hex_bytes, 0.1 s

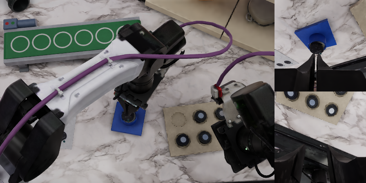R 219 736 144, -16 94 29, 87 0 49, 43. L -6 788 256, 0 100 -1, 84 0 -55, 2. Camera 853, 1 94 35, 100 -1 0

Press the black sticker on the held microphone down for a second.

8008008008008008007CC7F97FD81F8057FA7FFFFF
